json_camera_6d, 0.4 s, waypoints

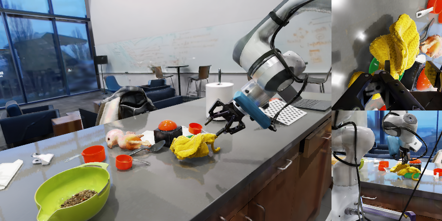R 174 67 737, -64 64 43, -72 -69 -5, 56. Camera 404, -6 -96 -26
{"arm": {"position": [0.174, 0.067, 0.737], "rotation": [-0.265, 0.337, -0.903, -0.723, -0.689, -0.045], "gripper": 0.056}}

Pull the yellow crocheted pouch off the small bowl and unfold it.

{"arm": {"position": [0.131, 0.112, 0.762], "rotation": [-0.210, 0.344, -0.915, -0.734, -0.674, -0.084], "gripper": 0.056}}
